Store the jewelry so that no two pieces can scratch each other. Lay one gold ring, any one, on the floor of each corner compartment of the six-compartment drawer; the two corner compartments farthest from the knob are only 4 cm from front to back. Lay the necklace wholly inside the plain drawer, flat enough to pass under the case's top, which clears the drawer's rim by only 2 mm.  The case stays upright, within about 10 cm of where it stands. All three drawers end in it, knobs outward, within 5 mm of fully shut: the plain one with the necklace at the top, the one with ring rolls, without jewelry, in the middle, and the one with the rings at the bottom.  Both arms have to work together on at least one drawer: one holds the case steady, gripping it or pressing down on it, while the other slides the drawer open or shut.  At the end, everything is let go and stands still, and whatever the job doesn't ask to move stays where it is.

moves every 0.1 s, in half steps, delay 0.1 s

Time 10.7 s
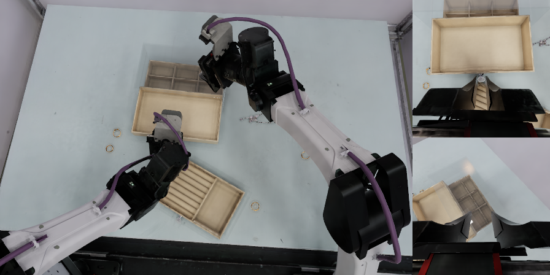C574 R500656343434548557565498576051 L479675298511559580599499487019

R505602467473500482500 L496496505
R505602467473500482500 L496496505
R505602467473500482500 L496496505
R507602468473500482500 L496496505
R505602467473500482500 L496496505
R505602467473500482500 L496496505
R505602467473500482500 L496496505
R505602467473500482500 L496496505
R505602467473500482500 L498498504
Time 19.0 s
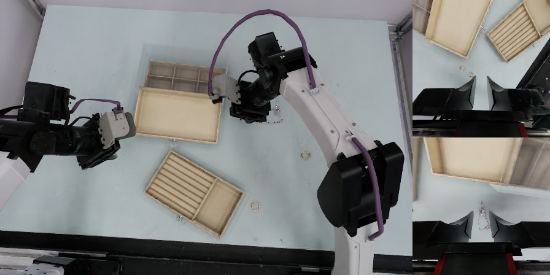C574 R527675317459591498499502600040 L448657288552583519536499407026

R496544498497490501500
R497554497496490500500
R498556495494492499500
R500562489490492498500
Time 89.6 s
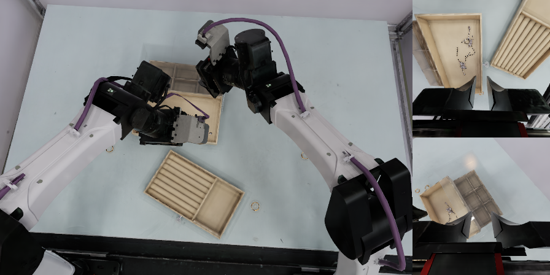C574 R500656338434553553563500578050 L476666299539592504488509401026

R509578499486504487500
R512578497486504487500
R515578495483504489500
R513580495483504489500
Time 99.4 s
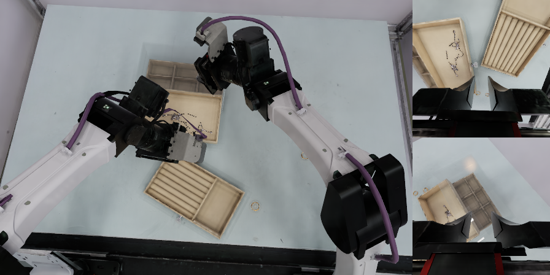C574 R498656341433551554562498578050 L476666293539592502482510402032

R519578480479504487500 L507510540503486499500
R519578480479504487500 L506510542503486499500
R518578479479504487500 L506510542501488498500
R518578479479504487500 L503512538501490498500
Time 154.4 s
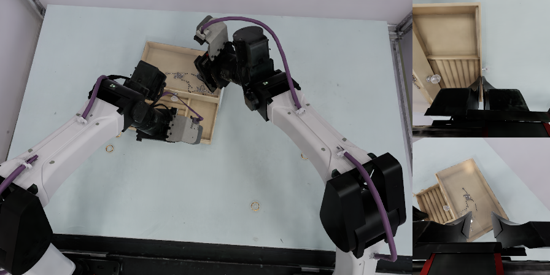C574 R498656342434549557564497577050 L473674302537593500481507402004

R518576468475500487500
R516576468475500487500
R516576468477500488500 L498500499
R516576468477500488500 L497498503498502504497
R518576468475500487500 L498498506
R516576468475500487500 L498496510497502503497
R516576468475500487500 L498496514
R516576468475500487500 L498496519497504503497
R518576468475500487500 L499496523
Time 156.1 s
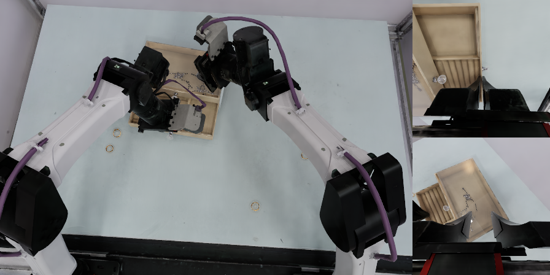C574 R499656342434549557564497577050 L474672305536593491482498402004

R516576468475500487500 L498502530509506504497
R516576468475500487500 L497504527511506505497
R516576468475500487500 L496504524511506505497
R516576468475500487500 L496504524511506505497
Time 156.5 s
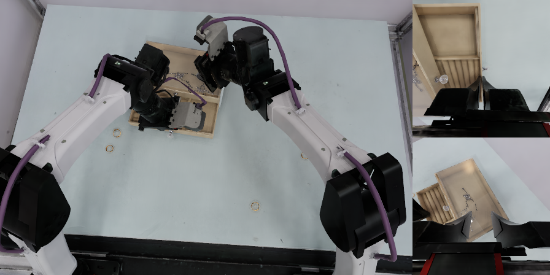C574 R499656342434549557564497577050 L474672306536593490482497402004

R516576468477500488500 L495504526511506505497
R518576468475500487500 L496504524511506505497
R518576468475500487500 L495502522511504505497
R518576468475500487500 L495502517509502504497
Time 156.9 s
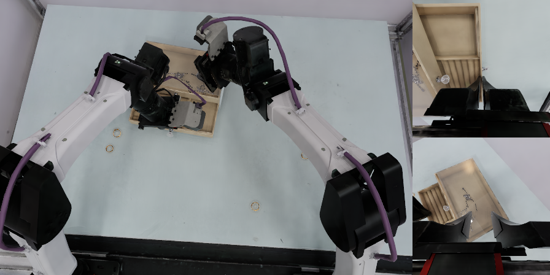C574 R499656342434549557564497577050 L474672307536593491480498402004

R516576468475500487500 L495502517509502504497
R516576468475500487500 L496500516509500504497
R516576468477500488500 L495500511507500503497
R516576468475500487500 L495500507
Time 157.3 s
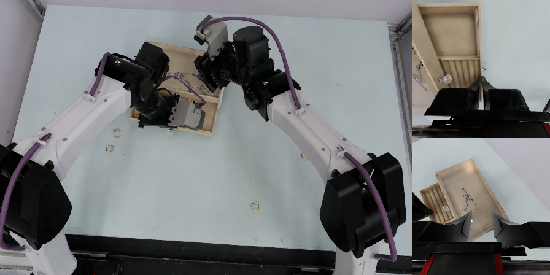C574 R499656342434549557564497577050 L474672308536593493479500402004

R516576468475500487500 L495500502
R516576468475500487500 L494500498
R518576468475500487500 L494500493
R518576468475500487500 L494500493
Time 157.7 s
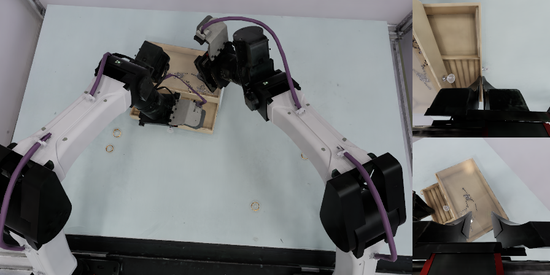C574 R499656342434549557564497577050 L474672310536593495479503402004

R518576468475500487500 L494500493
R516576468477500488500 L494500493
R516576468475500487500 L494500493
R516576468475500487500 L494500493
R516576468475500487500 L494500493
R516576468475500487500 L494500493
R516576468475500487500 L494500493
R518576468475500487500 L494496493497498503521
R518576468475500487500 L494492493497500503521
R518576468475500487500 L498490495497500501519
R516576468475500487500 L502488501
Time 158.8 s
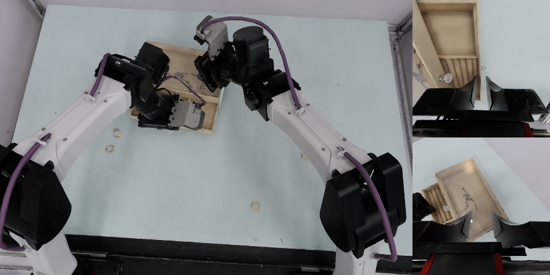C574 R499656342434549557564497577050 L473673309534594494479501402023

R516576468475500487500 L504474502
R516576468475500487500 L503458503
R518576468477500488500 L506444502501494494526
R516576468475500487500 L507432503502488490526
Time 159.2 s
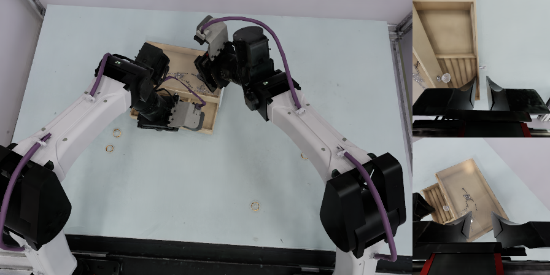C574 R499656342434549557564497577050 L472671307533594492479498402031

R516576468475500487500 L511442500503474482519
R516576468475500487500 L510448496505462474500
R518576468475500487500 L510458491505452467500
R518576468475500487500 L512468497505446463500
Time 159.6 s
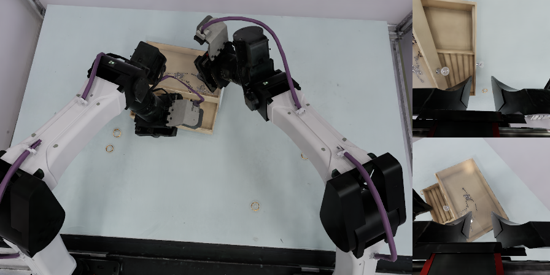C574 R499656342434549557564497577050 L471668304536593495493498400049

R516576468475500487500 L517474505508444460500
R516576468475500487500 L523474512512444457500
R516576468477500488500 L525472513516444457500
R518576468477500488500 L526466520519444456500
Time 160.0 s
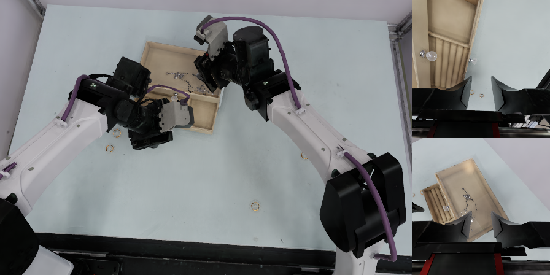C574 R499656342434549557564497577050 L469670299545589506519497402049

R516576468475500487500 L528462525523444456500
R516576468475500487500 L527462529525446456500
R516576468475500487500 L527462529527446457500
R518576468475500487500 L524462530529446458500
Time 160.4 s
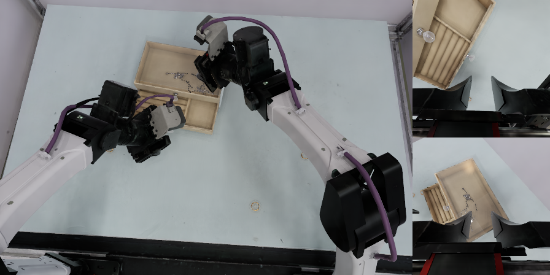C574 R499656342434549557564497577050 L469671295552583523544497410049

R518576468475500487500 L521460533532444461500
R518576468475500487500 L521458533535444465500
R516576468475500487500 L522458540536444467500
R516576468475500487500 L528458542539444469500
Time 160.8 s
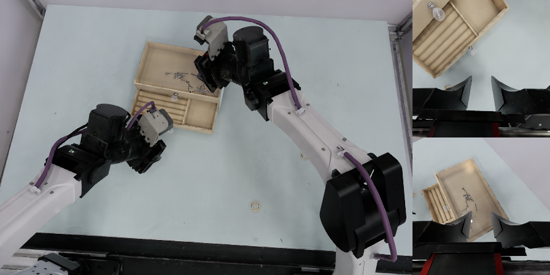C574 R499656342434549557564497577050 L468673292551575542566498425049

R516576468477500488500 L530462552541444470500
R516576468475500487500 L530464558540442471500
R516576468475500487500 L529464565542440472500
R516576468475500487500 L530460567544440473500
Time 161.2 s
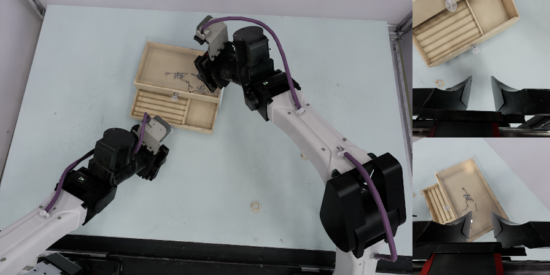C574 R499656342434549557564497577050 L470675292544568559580500440049

R518576468475500487500 L524462560538452477500
R518576468475500487500 L520468556533458479500
R518576468475500487500 L516466555532460481500
R516576468477500488500 L518470549531460483500
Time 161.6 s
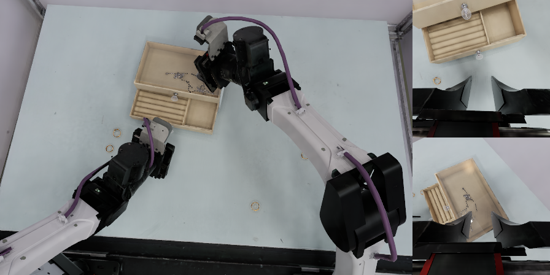C574 R499656342434549557564497577050 L472676296532558575591503460049

R516576468475500487500 L519472538528468486500
R516576468475500487500 L517472537528468486500
R516576468475500487500 L514472539529466484500
R516576468475500487500 L515472537523474486500
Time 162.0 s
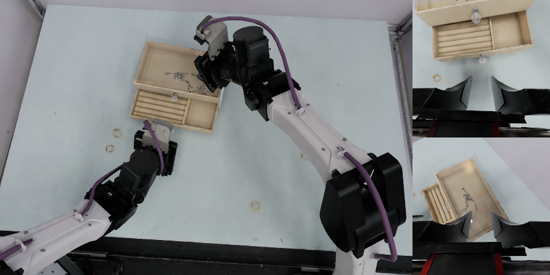C574 R499656342434549557564497577050 L473677298521552583596504472049

R516576468475500487500 L513472531521482487500
R518576468477500488500 L511464531519488486500
R518576468475500487500 L514466528516492487500
R518576468475500487500 L514470523514494488500
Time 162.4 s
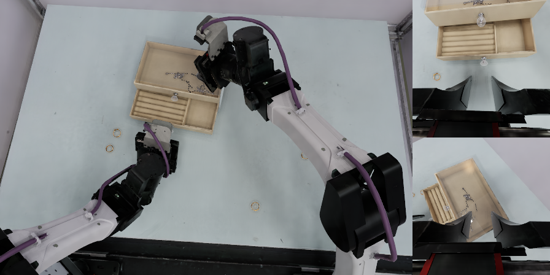C574 R499656342434549557564497577050 L473677299517548586598504478049

R516576468475500487500 L513474521511496489500
R516576468475500487500 L514476519510496491500
R516576468475500487500 L513480516508498492500
R516576468475500487500 L511484511506500496500
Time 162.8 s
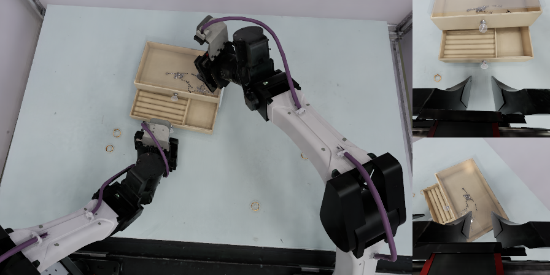C574 R499656342434549557564497577050 L473675301516545588598502481049

R518576468475500487500 L511486509
R518576468475500487500 L509488508
R518576468475500487500 L507492505
R516576468475500487500 L504498502
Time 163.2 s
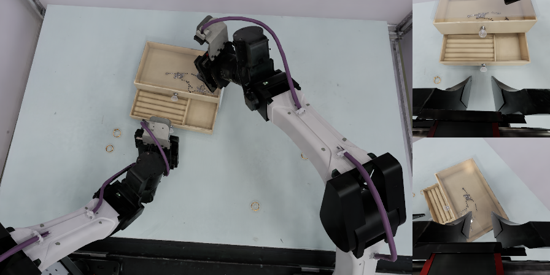C574 R499656342434549557564497577050 L475674302517543589598501481049

R516576468475500487500
R516576468477500488500 L499504497
R516576468475500487500 L499504497
R516576468475500487500 L499504497
R516576468475500487500 L499504497
R516576468475500487500 L499504497
R518576468475500487500 L499504497
R518576468475500487500 L499504497
R518576468475500487500 L499504497
R516576468475500487500 L499504497
R516576468475500487500 L499504497
R516576468475500487500 L501504498
R516576468477500488500 L505504513
R516576468477500488500 L510504528
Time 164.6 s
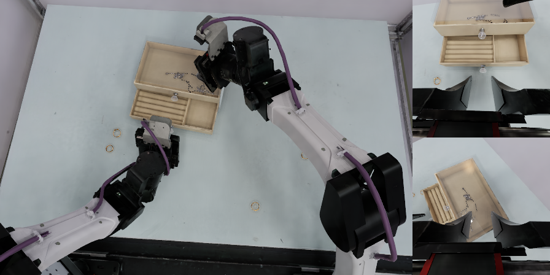C574 R499656342434549557564497577050 L475674302517543589598501481049

R516576468475500487500 L514500543
R518576468475500487500 L519494552
R518576468475500487500 L510490554
R518576468475500487500 L505490554
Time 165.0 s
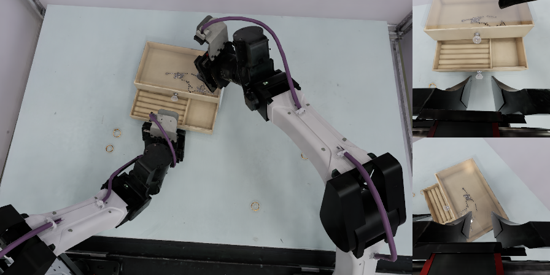C574 R499656342434549557564497577050 L479674308518543588598501479049

R516576468475500487500 L502490551
R516576468475500487500 L503486554
R516576468475500487500 L504482562
R516576468475500487500 L504482567
